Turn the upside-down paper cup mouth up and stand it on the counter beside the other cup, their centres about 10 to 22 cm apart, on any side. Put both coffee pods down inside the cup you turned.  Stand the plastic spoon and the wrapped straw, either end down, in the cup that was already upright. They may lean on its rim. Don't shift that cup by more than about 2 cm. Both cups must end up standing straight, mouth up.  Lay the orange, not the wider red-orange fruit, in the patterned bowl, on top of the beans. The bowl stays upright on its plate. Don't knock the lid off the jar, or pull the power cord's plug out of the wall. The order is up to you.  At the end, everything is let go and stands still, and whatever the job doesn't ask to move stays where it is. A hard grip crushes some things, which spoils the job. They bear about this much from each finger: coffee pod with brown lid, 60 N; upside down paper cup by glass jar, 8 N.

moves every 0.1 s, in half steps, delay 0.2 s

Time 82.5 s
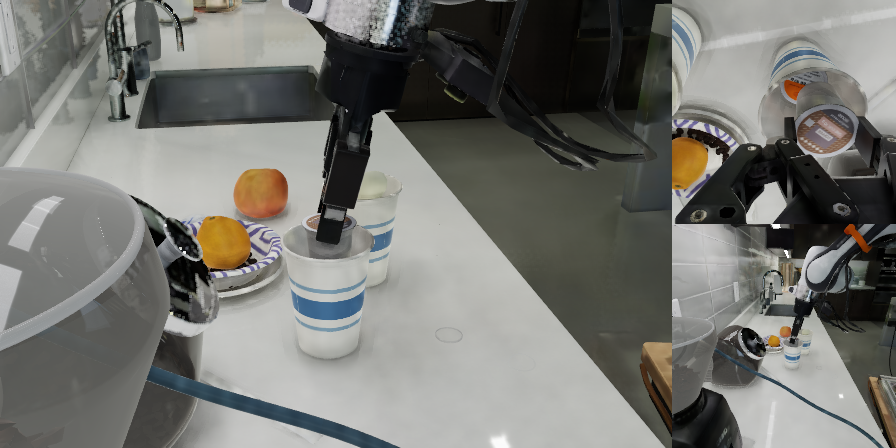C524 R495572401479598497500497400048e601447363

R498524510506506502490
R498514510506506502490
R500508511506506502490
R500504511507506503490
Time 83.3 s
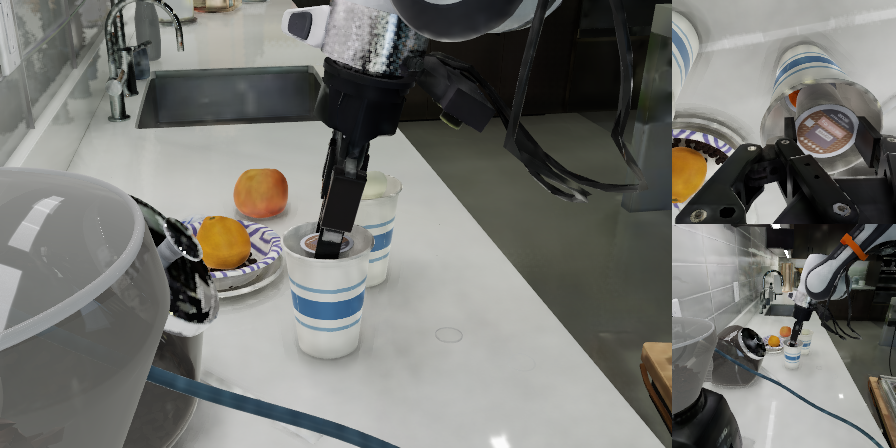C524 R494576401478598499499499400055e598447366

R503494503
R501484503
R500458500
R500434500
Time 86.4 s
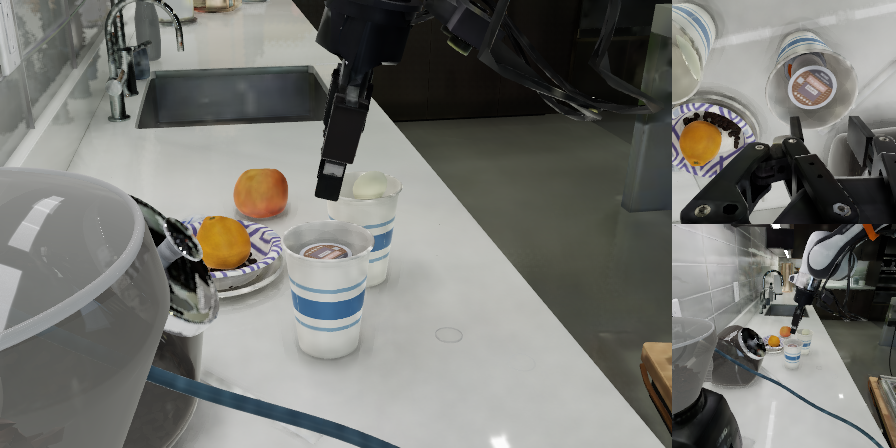C524 R494560400479598500495498400032e606446357

R470526413487532489500
R471532416488536487500
R473532427490534487500
R478546431494538487500
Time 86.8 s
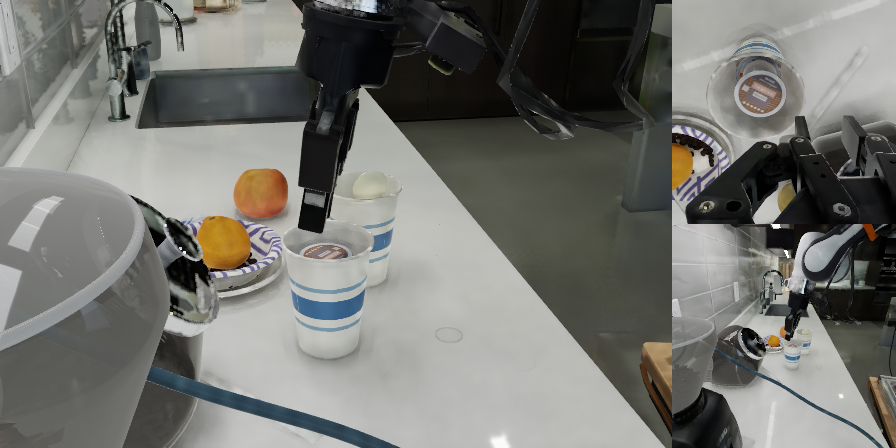C524 R491564385484599495479492403032e603446358

R480556436497544486500
R484546453500534489500
R485552462503534493500
R485552473504534495500
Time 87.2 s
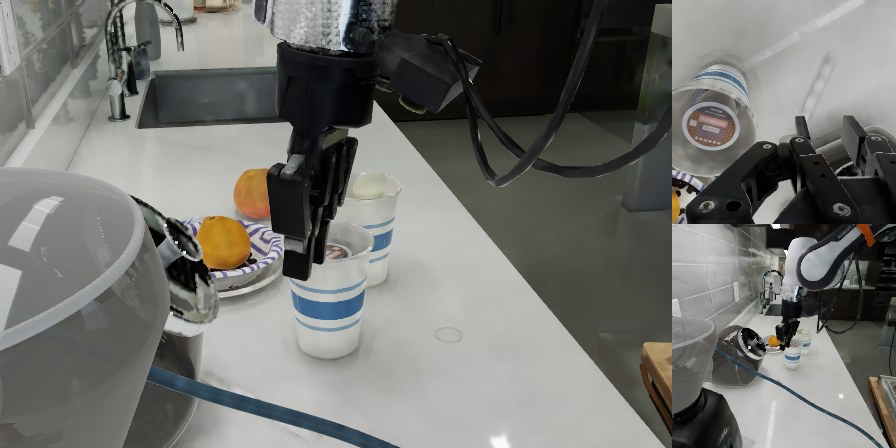C524 R490570376490599495464492407032e599447361

R486554475506536496500
R485540479504526500500
R482536480504522500500
R482530480504520501500
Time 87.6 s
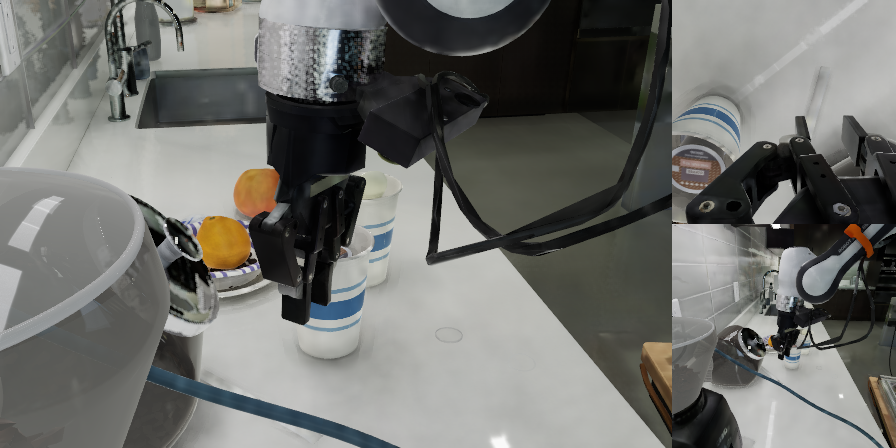C524 R491577373495600498450496413032e594448365

R482528480504520501500
R485526479504518501500
R484524481503516503500
R484522481503514503500
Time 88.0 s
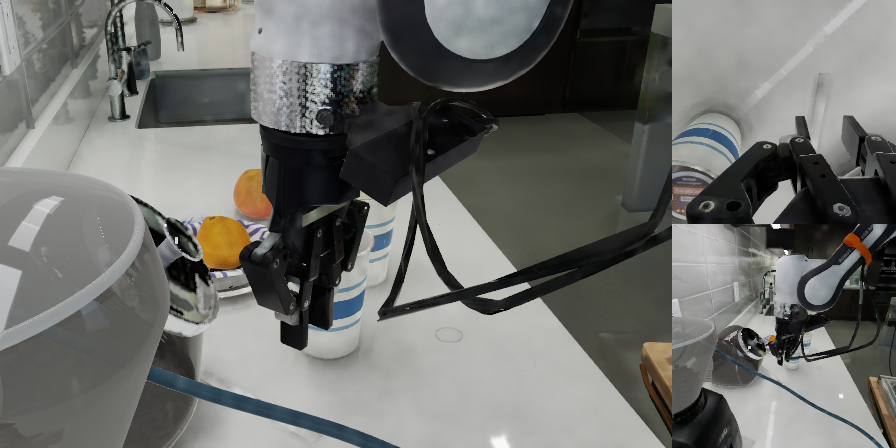C524 R491581372497600500443499418032e591449368

R486522482503514503500
R485520483503514503500
R484516485501510503500
R483510489500508504500
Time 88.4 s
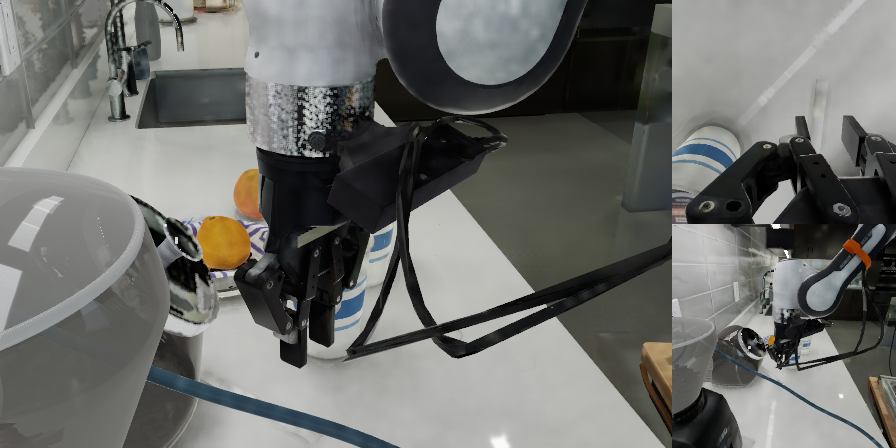C524 R491584370499600502438501421032e589450370

R484506492500504504500
R485504494502504505500
R487504495502504505500
R487504495502504505500
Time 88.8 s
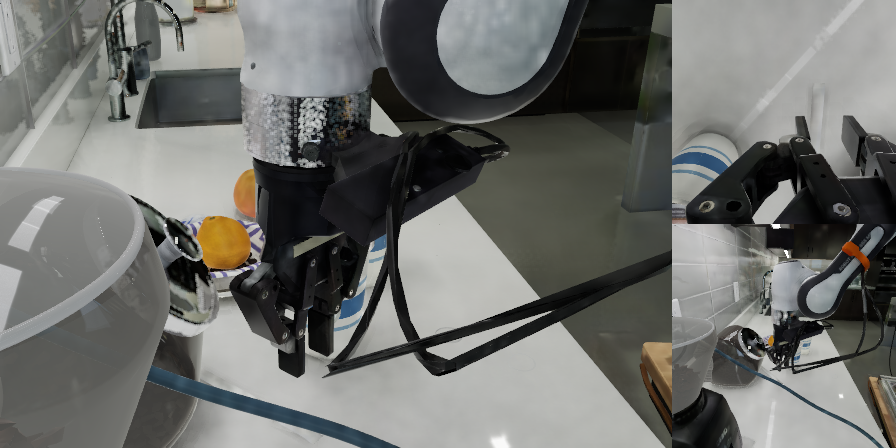C524 R491584369499600501437500422032e588450371

R490504494
R491504494
R494502498
hold
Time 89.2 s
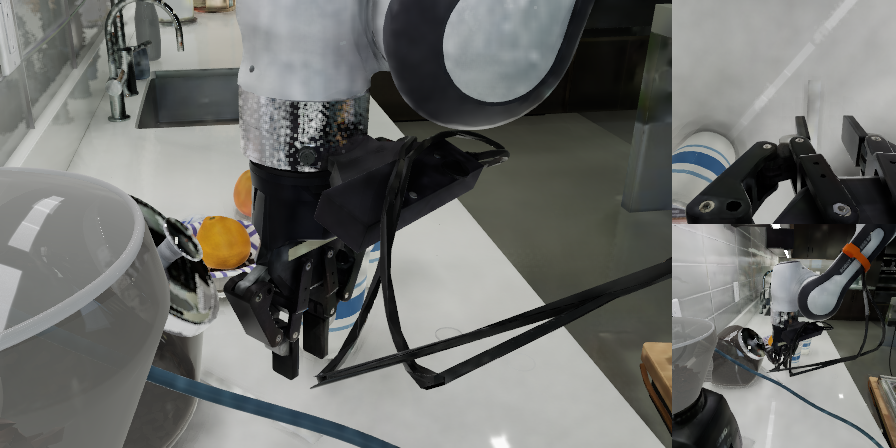C524 R489585369497600502436500423032e587450372

hold
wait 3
R502508501
R502516501502498501500
R499538502503500503500
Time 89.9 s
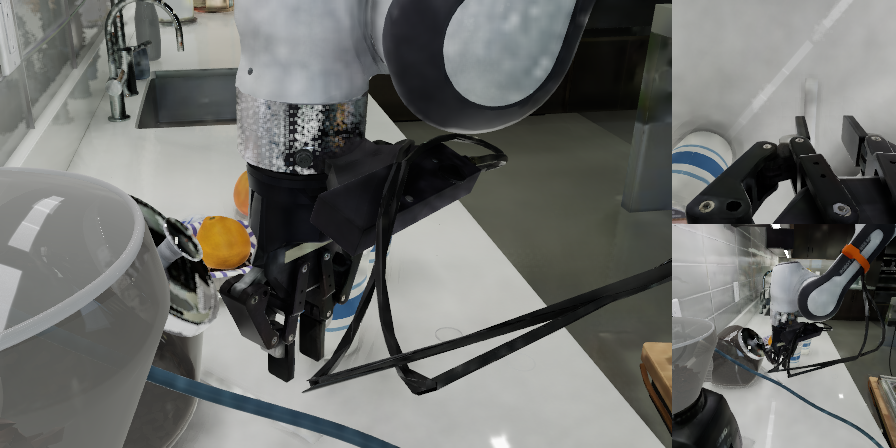C524 R489585369496600503436500423032e586451373

R499556502504500506500
R500572500505500509500
R503578499503500508500
R505566498
